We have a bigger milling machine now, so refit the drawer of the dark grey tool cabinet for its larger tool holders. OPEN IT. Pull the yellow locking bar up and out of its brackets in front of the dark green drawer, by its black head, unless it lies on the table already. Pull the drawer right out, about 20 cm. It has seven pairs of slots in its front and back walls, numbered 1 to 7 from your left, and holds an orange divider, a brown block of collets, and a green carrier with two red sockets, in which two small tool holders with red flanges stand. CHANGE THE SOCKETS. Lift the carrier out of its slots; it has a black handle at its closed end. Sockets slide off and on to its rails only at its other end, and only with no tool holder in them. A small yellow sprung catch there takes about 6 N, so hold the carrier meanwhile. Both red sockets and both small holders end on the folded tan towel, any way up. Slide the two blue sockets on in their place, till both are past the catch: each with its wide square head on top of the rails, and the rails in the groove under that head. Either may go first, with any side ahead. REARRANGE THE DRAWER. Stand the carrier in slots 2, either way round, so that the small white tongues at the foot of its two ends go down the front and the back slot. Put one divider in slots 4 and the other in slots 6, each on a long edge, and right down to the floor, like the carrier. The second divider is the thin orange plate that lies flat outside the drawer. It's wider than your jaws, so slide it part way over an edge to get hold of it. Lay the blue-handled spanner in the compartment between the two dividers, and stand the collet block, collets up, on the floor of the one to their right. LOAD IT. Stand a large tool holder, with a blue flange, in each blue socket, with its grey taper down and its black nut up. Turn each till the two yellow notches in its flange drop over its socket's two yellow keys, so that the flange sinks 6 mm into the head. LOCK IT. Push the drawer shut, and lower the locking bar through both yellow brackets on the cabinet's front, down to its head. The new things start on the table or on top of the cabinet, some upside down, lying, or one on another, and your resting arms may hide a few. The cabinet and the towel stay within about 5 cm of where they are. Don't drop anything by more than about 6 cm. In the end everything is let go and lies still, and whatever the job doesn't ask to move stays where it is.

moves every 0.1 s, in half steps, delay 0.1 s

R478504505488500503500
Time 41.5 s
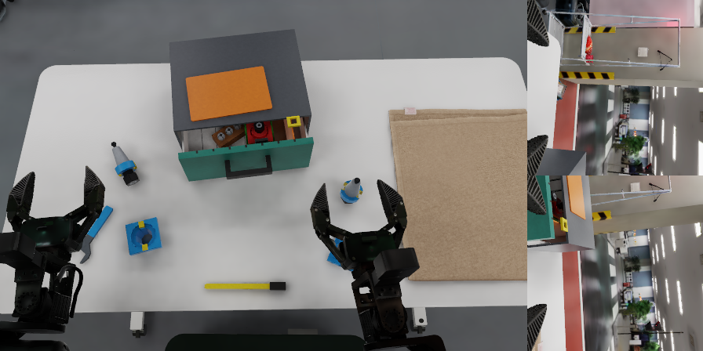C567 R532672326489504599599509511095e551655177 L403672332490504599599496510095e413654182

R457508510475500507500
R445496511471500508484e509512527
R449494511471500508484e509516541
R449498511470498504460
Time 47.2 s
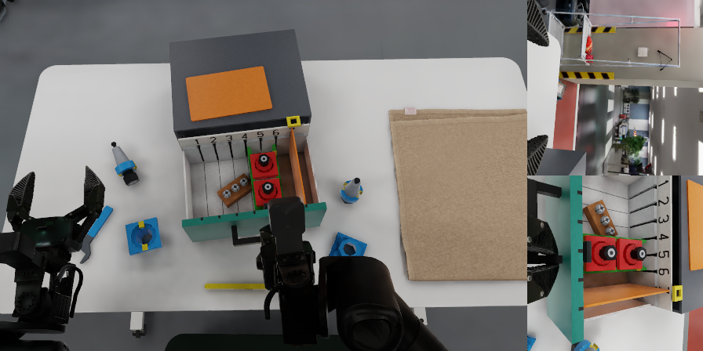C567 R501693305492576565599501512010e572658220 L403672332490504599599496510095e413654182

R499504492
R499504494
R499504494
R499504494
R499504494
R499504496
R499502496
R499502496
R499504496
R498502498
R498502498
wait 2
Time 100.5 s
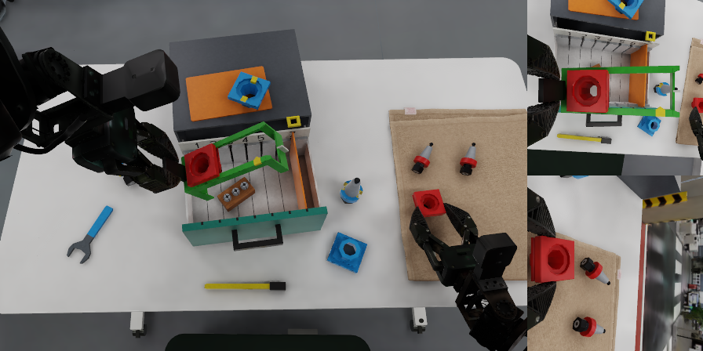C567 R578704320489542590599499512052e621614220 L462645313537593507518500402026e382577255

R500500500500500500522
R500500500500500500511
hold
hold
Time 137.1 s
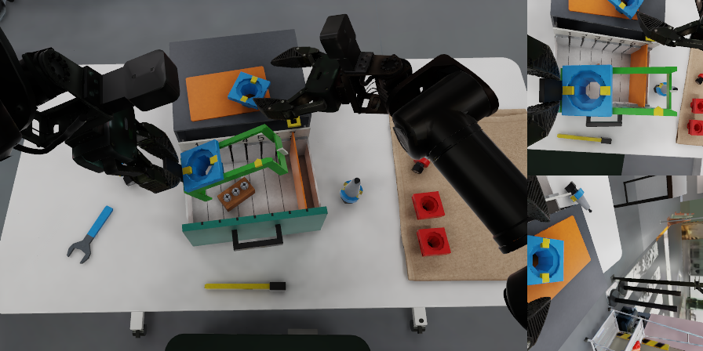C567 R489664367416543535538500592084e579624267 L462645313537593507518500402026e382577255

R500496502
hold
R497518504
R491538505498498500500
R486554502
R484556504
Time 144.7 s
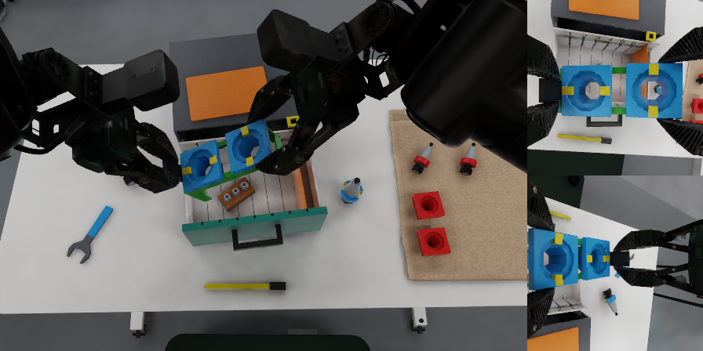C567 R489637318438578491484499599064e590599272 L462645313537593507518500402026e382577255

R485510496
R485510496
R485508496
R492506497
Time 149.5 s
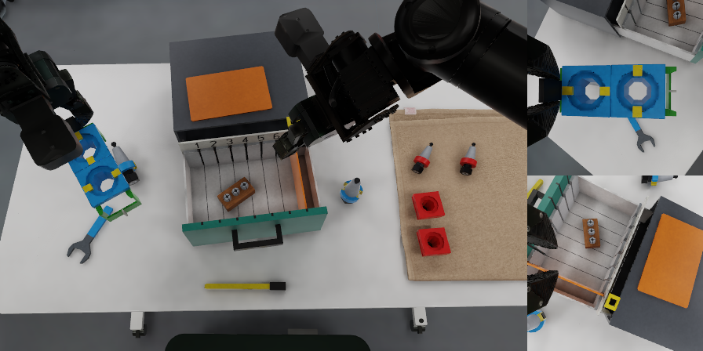C567 R507663330479597515588512546027e581587277 L417650333490598517416500446026e379576252

R509540495495518493500
R506534497495516493500
R506532501497522492500
R508538497497520490500
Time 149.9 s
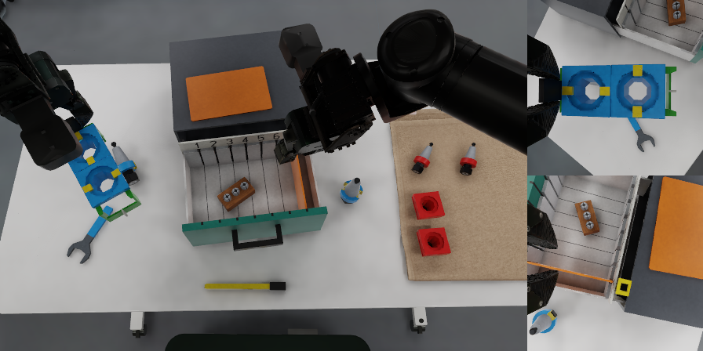C567 R509671330488598516595507531027e580590278 L417650333489598517416500446026e379576252

R505524495497512494500
R501520496498510496500
R506520497498512496500
R505522495497510494500
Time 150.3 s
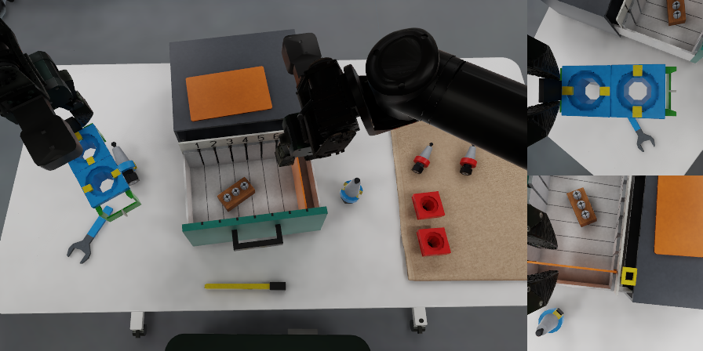C567 R510674330492599515597504523027e579592278 L417650333489598517416500446026e379576252

R504518498497508494500
R502516498498510496500
R506518499499510496500
R504516498499508496500
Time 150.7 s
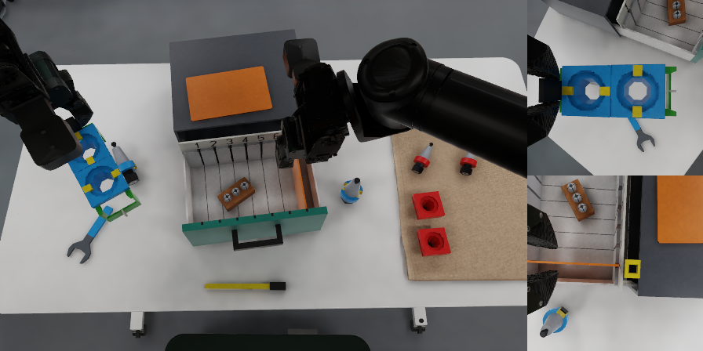C567 R510677330496599515599501516027e578593278 L417650333489598517416500446026e379576252

R501510496
R499504496
R501504496
R502504498
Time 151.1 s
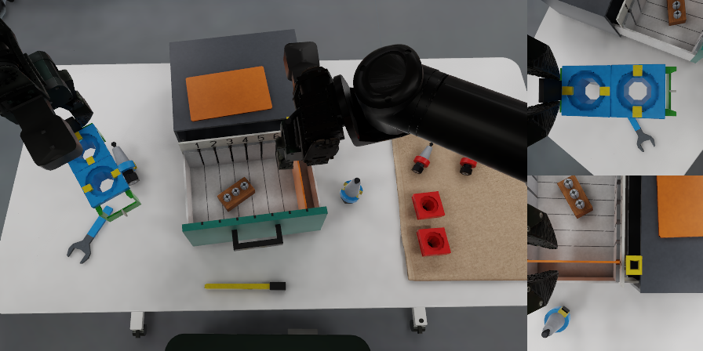C567 R511679330498599515599500514027e578594278 L417650333489598517416500446026e379576252

R502504498
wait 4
R500528502498500500500
R501554506496502501500
R502560504
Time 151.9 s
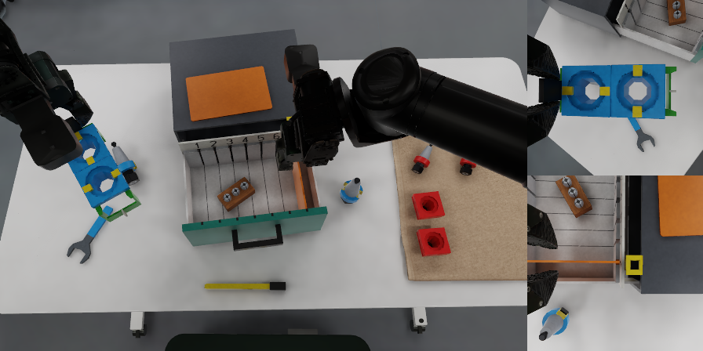C567 R511682330498599514599500513027e577595278 L417650333489598517416500446026e379576252

R502548504
R500526502
R500508500
R498500500500498500473
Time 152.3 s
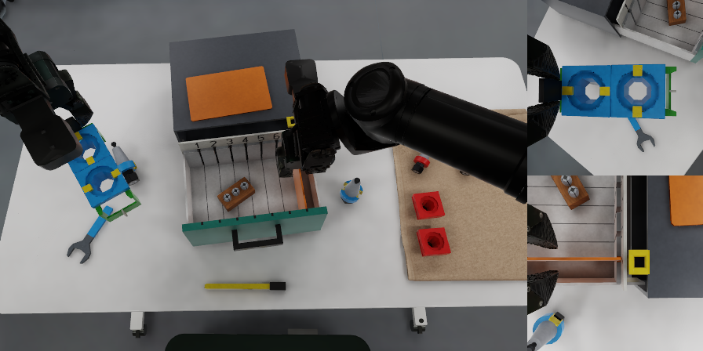C567 R511691331498599513599500512027e575599278 L417650333489598517416500446026e379576252

R498498500500498500473
R498498500500500500481
hold
hold
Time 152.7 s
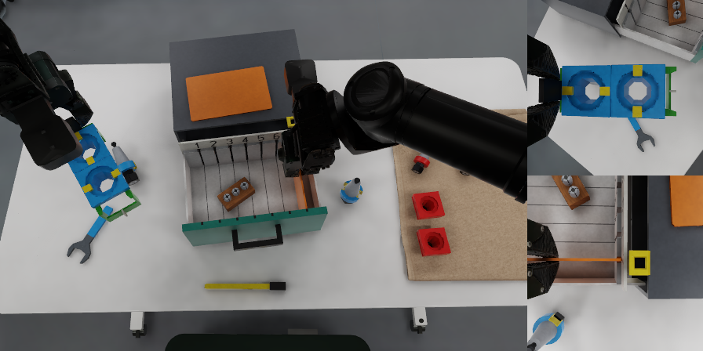C567 R511691331498599513599500513003e574599278 L417650333489598517416500446026e379576252

hold
R498484502
R499468504
R499452504
R500444502
R498440502
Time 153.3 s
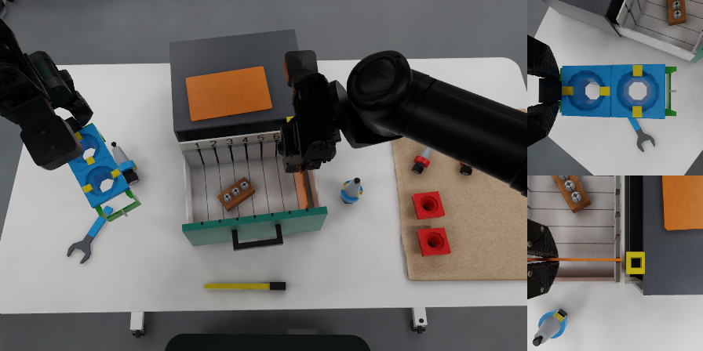C567 R511683331498599512599500512003e575596279 L417650333489598517416500446026e379576252

R498440502
R498442502
R498442502
R500452502
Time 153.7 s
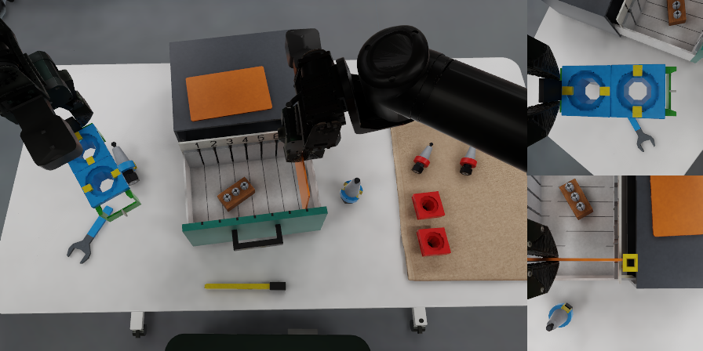C567 R511673331499599512599500512003e576591279 L417650333489598517416500446026e379576252

R500460502
R486480500
R471492498
R473500497
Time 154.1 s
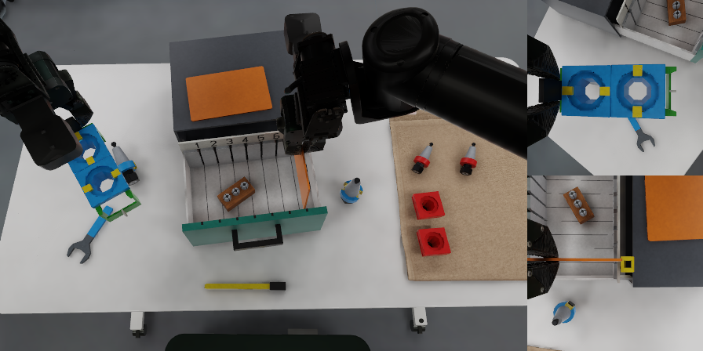C567 R509667331498599512599500513003e576588279 L417650333489598517416500446026e379576252

R482502498
R484502498
R482502498
R484502498e488488503
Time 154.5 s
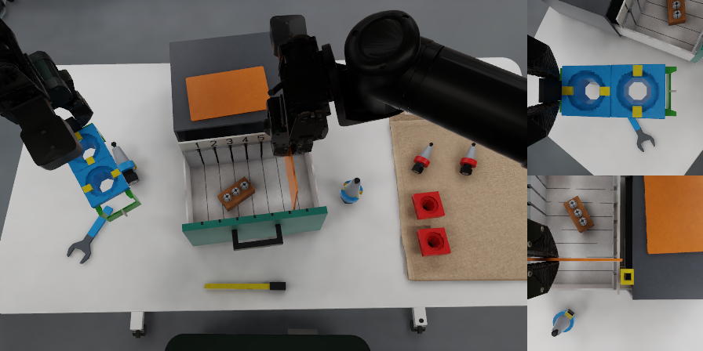C567 R505667330498599513599500513003e573588280 L417650333489598517416500446026e379576252

R490502499e490486503
R498504502
R500512500
R500514500
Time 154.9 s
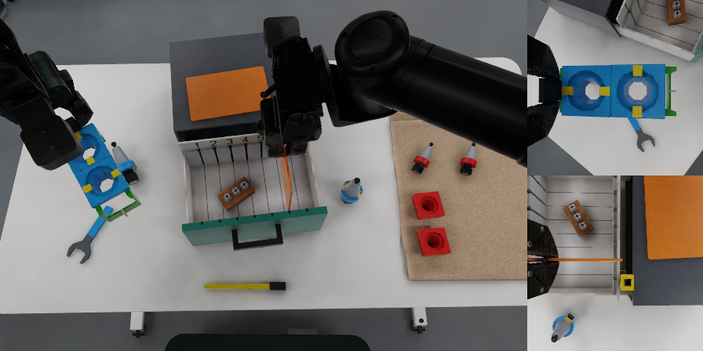C567 R503668330498599513599500513003e572587280 L417650333489598517416500446026e379576252

R502510500
hold
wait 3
R502504500502498500498
R502510500
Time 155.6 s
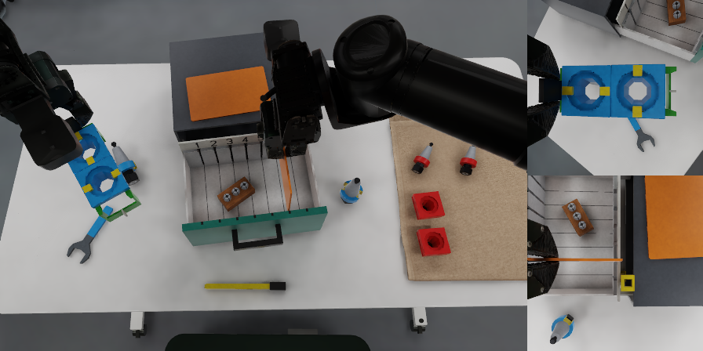C567 R503669330498599513599500513003e572588280 L417650333489598517416500446026e379576252

R500514500
R500510500
R500510500
R500512500
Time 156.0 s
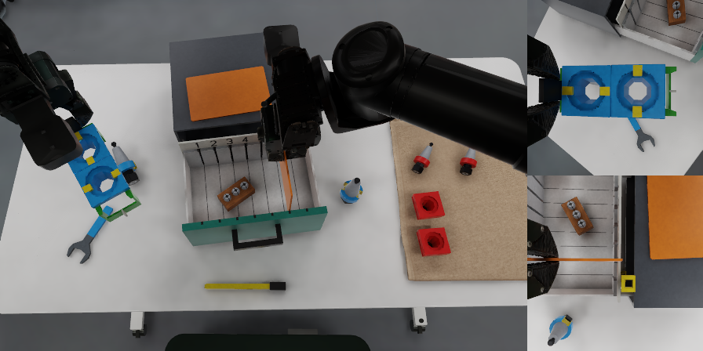C567 R503671330498599513599500513003e572589280 L417650333489598517416500446026e379576252

R500510498
R500510498
R500512498
R500510498
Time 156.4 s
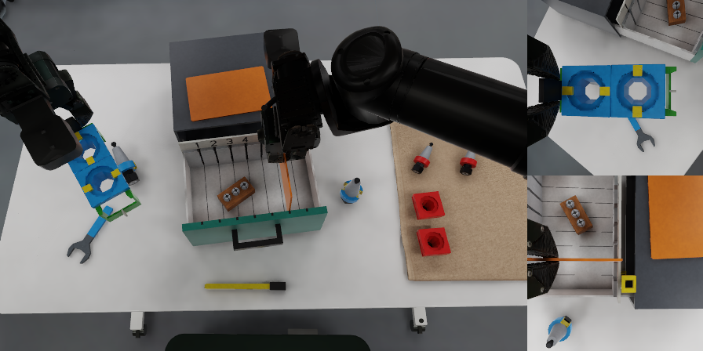C567 R503673330498599514599500513003e572590280 L417650333489598517416500446026e379576252

R500504498
hold
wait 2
R500514500
R500528500
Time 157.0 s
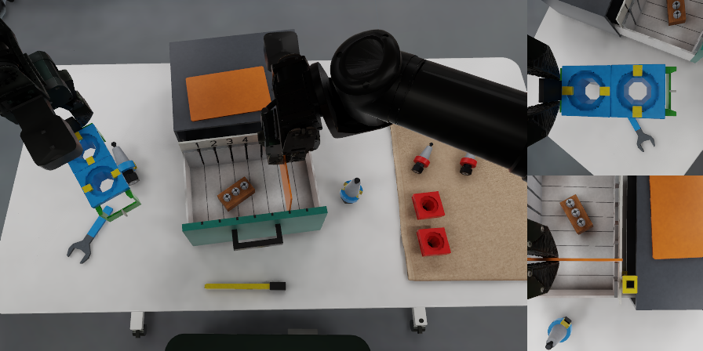C567 R503674330498599514599500513003e572590280 L417650333489598517416500446026e379576252

R500544498
R500548500
R502536500
R502528500
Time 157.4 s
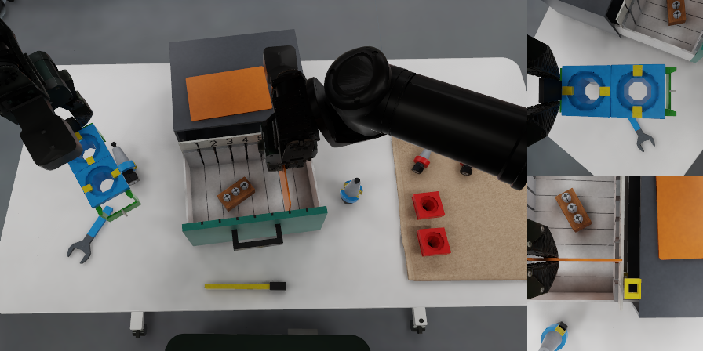C567 R503682330498599514599500514003e571594280 L417650333489598517416500446026e379576252

R500526500
R500528498
R500522500
R500518502
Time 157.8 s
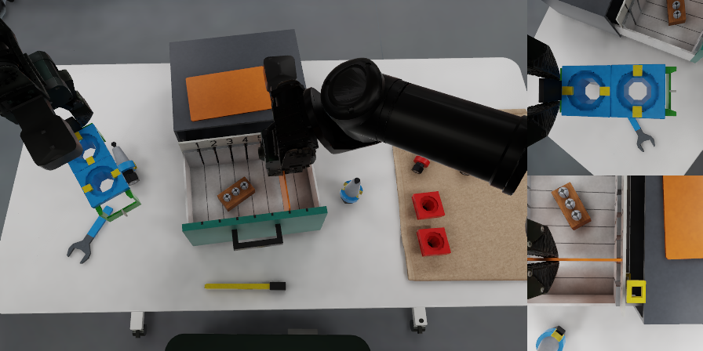C567 R503687330498599514599500514003e570596280 L417650333489598517416500446026e379576252

R500510500
R502510500
R500512500
R500516500
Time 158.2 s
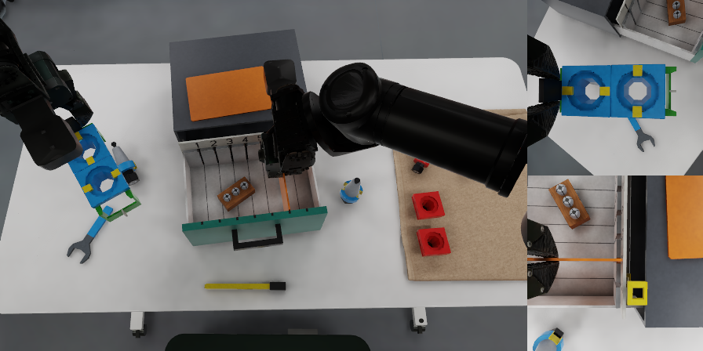C567 R503690330498599514599500514003e569597280 L417650333489598517416500446026e379576252

R500512500
R500506500e500514498
R502506500e500512498
R502506498
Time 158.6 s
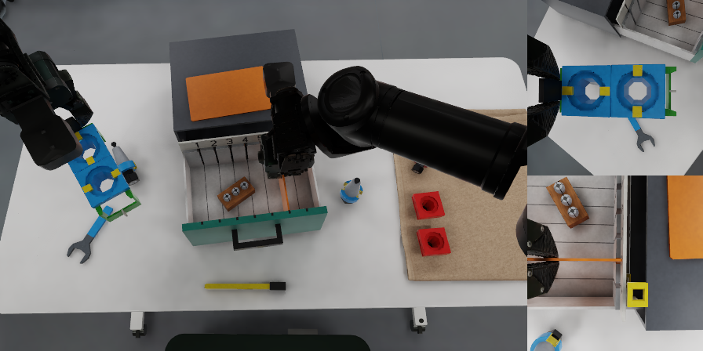C567 R503691330498599514599500514003e569599280 L417650333489598516416500446026e379576252

R502506498
R502506498
R502506498
R502506498
R502504498
R502506498
R502506498
R502504498
R502506498
R502506498
R502506498500500498524
R501506496500500498524
R502504498500500500520
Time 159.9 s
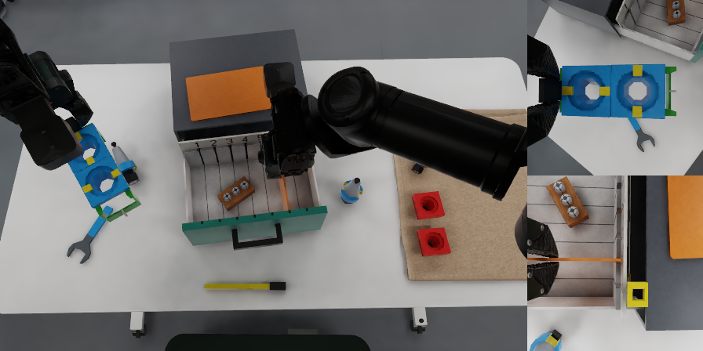C567 R503692330499599514599499513018e569599280 L417650333489598516416500446026e379576252

R500498500500500500509
hold
hold
hold
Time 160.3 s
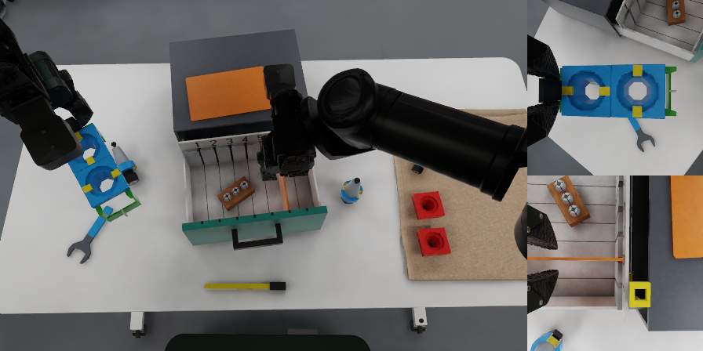C567 R503692330499599514599499513026e569599280 L417650333489598516416500446026e379576252

hold
R499460496
R501420490
R485424490504484499500
R472454485508470497500
R453478476507462495537
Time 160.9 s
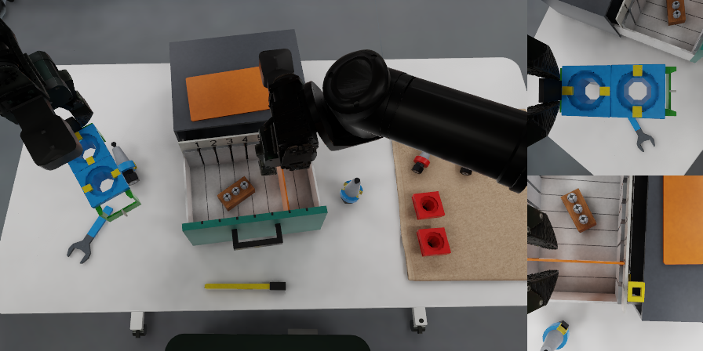C567 R501679327499599515597498523026e569594280 L417650333489598516416500446026e379576252

R440486475507460495537
R435504478507464495540
R444516485508472497524
R454522486506478497513
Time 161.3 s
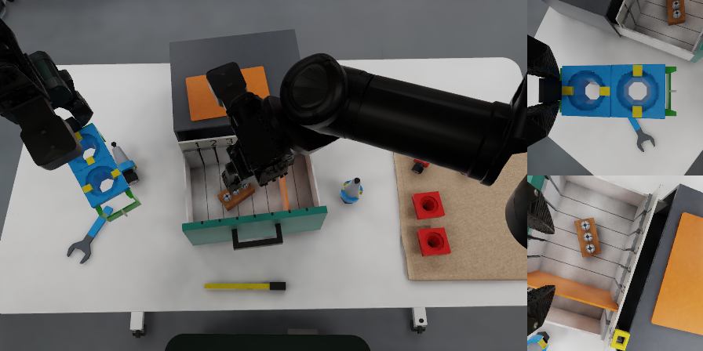C567 R489679323497598521588493546069e562592282 L417650333489598516416500446026e379576252

R473518491502486498505e472518502
R479518495502490498500e480522499
R481520496504492498500
R481520492504490499500
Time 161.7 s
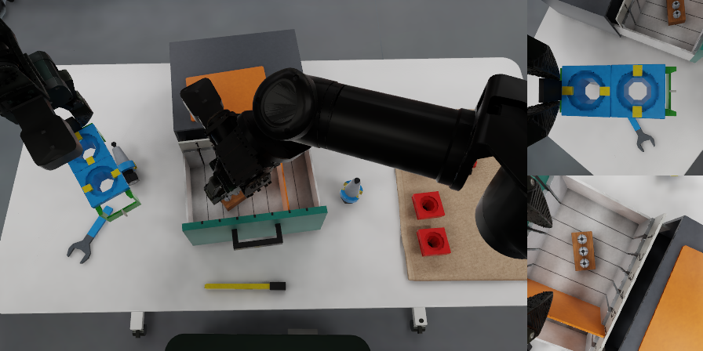C567 R484682322497597522584490553074e557595282 L417650333489598516416500446026e379576252

R487518494502490500500
R491516495502492498500
R489514495502494498500
R491514495502494500500
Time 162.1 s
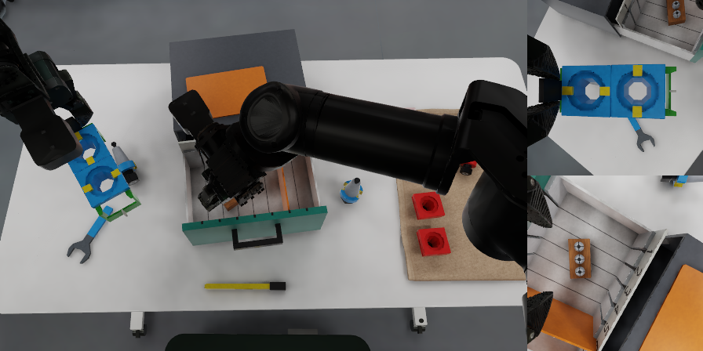C567 R481685321496597525580488558074e554596282 L417650333489598516416500446026e379576252

R492514497502494500500
R493512495
R496508497
R500504498
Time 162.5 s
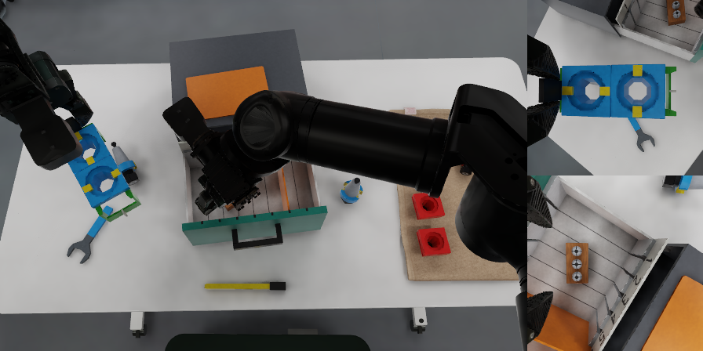C567 R479687321495597525579488560074e553597282 L417650333489598516416500446026e379576252

hold
hold
R501526506
R502548514
R504564516498500498500
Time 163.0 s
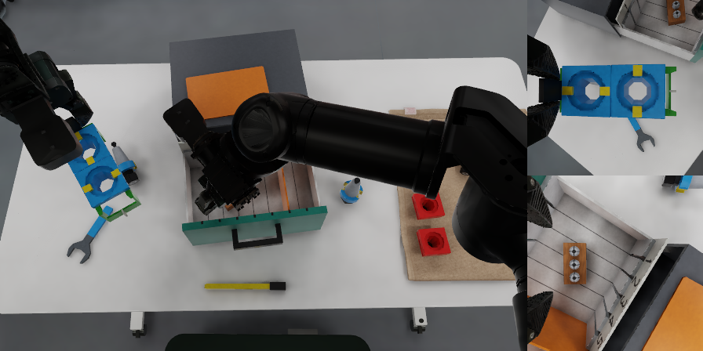C567 R479690322495597526579488560074e552598282 L417650333489598516416500446026e379576252

R502568516
R500570516
R502572516
R502556512e474538487
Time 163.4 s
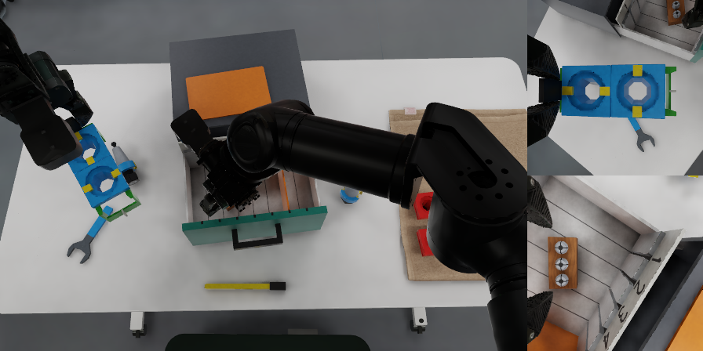C567 R479703325495597525578488561074e546604281 L417650333489598516416500446026e379576252

R503542510e480534488
R496522502
R498506500
R500500500500500500460
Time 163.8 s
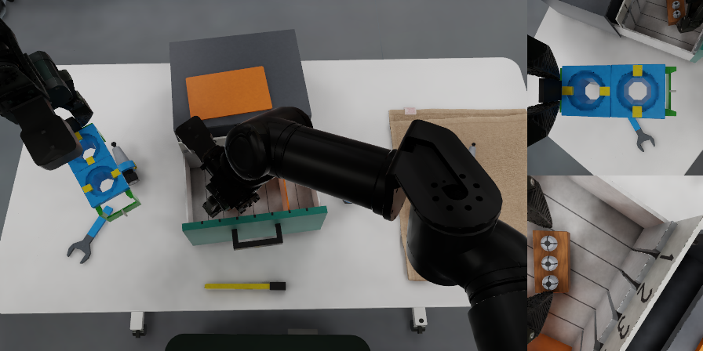C567 R479710327496597525579488561074e543609279 L417650333489598516416500446026e379576252

R500500498500500500460
R499502496498500500460
R501504496498500500460
R501504496498500500460
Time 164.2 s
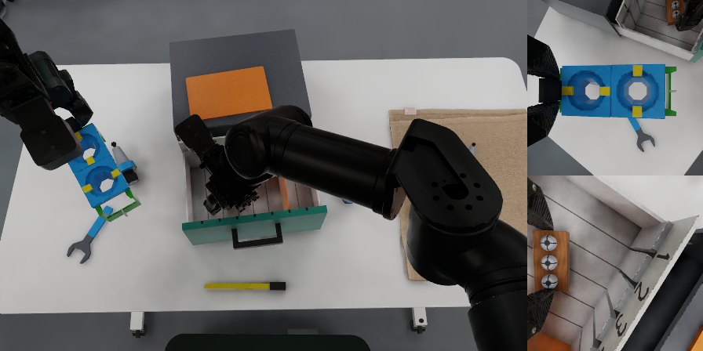C567 R479709327496597525579488560068e543608279 L417650333489598516416500446026e379576252

R501504496498500500460
R501492496
R501480496
R500454498
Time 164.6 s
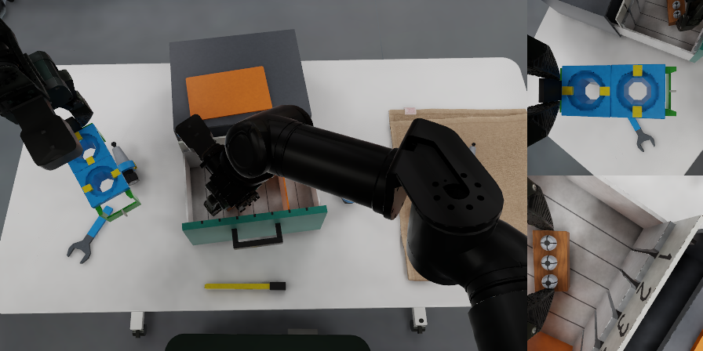C567 R479709326496597524579488560068e543608279 L417650333489598516416500446026e379576252

R497432504
R497426506
R497426506e517480506
R499426504e515482504
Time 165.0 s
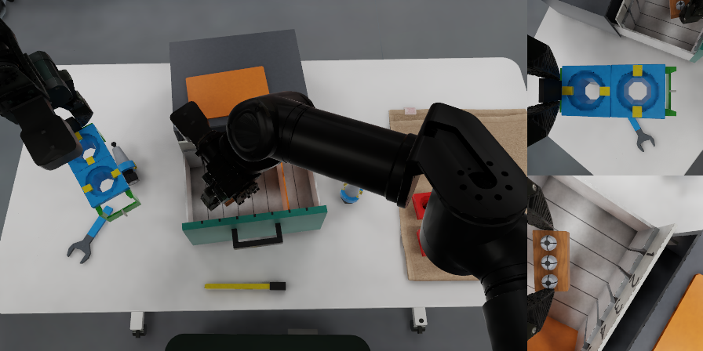C567 R480695326497597524579488561068e546603281 L417650333489598516416500446026e379576252

R494426501
R501442504502484502490
R507454507504470501490
R523460509504466501490
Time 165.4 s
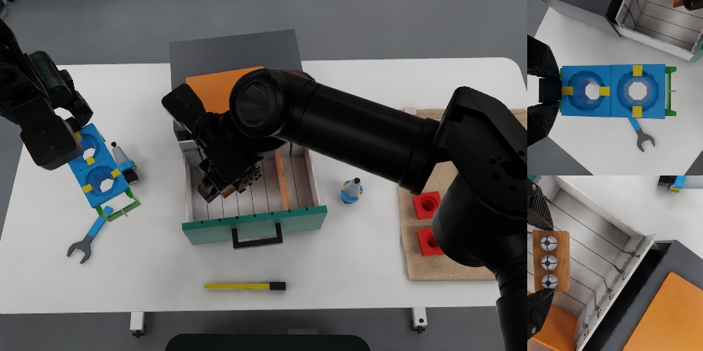C567 R480685326494597524574489566068e549599282 L417650333489598516416500446026e379576252

R529458508504464501490
R540460511504464501490
R539460509502464502490
R546466510502464502490
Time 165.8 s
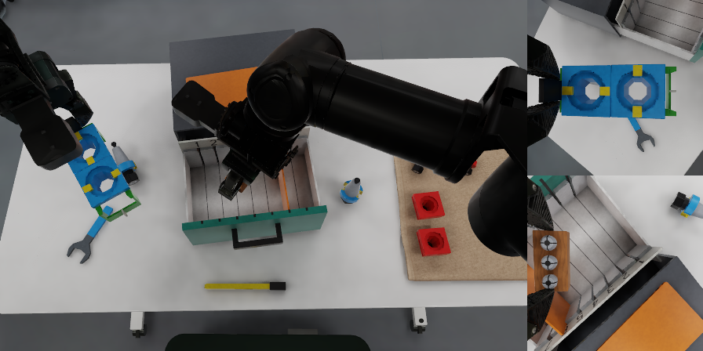C567 R486679327486597522555489583068e557592282 L417650333489598516416500446026e379576252

R546470510502464502490
R550478510502464500490e557448491
R548486510502464500490e553446487
R552496512504464498490
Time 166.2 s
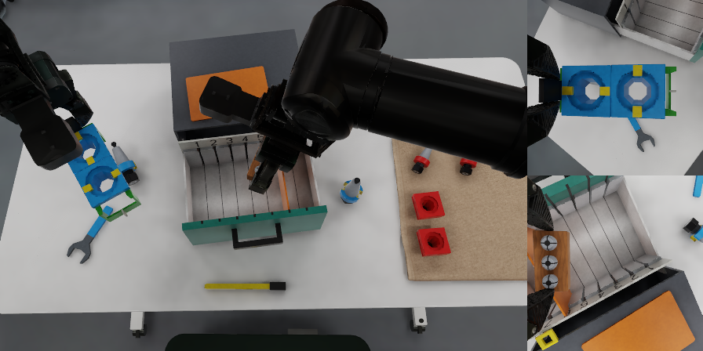C567 R495674329479596518532490594068e568585281 L417650333489598516416500446026e379576252

R552504512502464498490
R543510509502466498490
R537514509501472496490
R527514505500478498490
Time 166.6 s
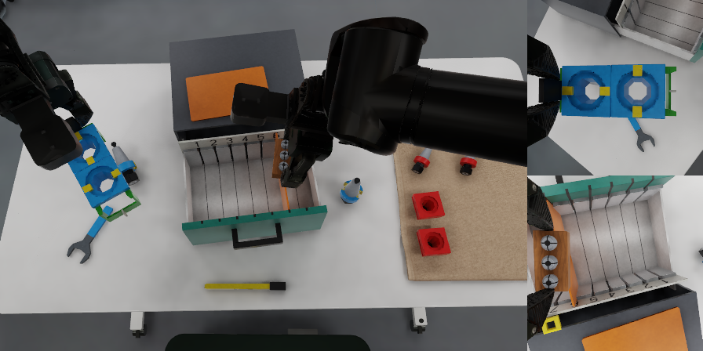C567 R504675331477596513507489599068e577579278 L417650333489598516416500446026e379576252

R521510505502482498490
R519508506502486498490
R512508502500488500490
R513506506500490500490
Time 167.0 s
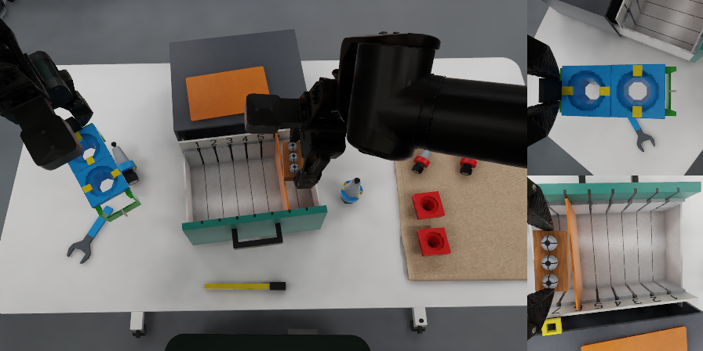C567 R508678331476597509493489599068e580579277 L417650333489598516416500446026e379576252

R513506508502492500490
R511506507502492500490
R511504505500492500490
R505500505
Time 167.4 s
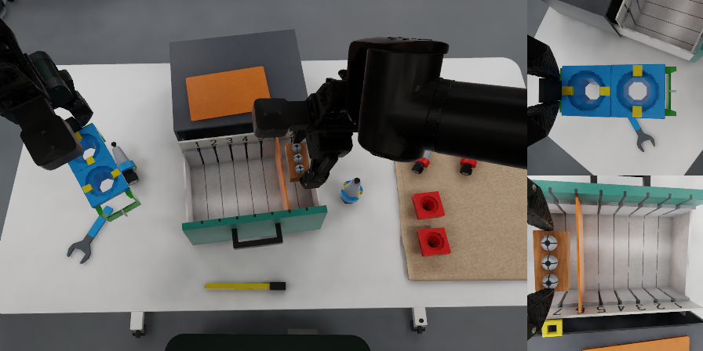C567 R510680332476597508487489599068e581579277 L417650333489598516416500446026e379576252

R503498506
R501496504
R501496504
R499496504
R498496502
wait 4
R501518506502500500490
R503538510504500499490
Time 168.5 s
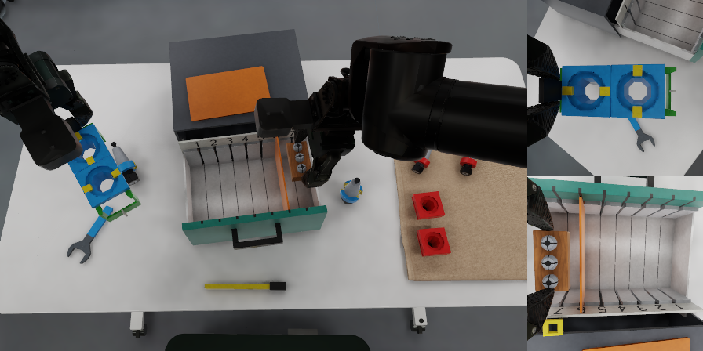C567 R511680333476597508487488598068e581579277 L417650333489598516416500446026e379576252

R504564503
R504576498
R501552496
R501548496
